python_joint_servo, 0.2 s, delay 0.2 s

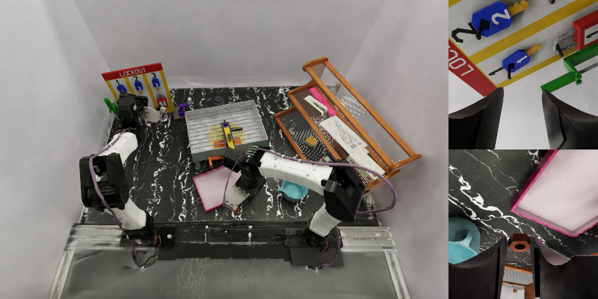R joints 58 92 69 -67 0 -86, 175 -89 98, 0 0 -100, 58 81 0, 29. L joints 6 92 56 19 -9 107, 484 420 228, 92 27 -29, -36 25 -90, 47. Camera -192 2 962, 51 2 -86, 1 -100 -2
right.servo_j([1.013, 1.605, 1.211, -1.178, -0.002, -1.500])
right.gripper.move(0.029)
left.servo_j([0.112, 1.612, 0.982, 0.325, -0.164, 1.866])
left.gripper.move(0.047)

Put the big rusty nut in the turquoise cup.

right.servo_j([0.783, 1.421, 1.089, -1.252, -0.003, -1.542])
right.gripper.move(0.000)
left.servo_j([0.077, 1.421, 0.815, 0.319, -0.197, 1.852])
left.gripper.move(0.048)
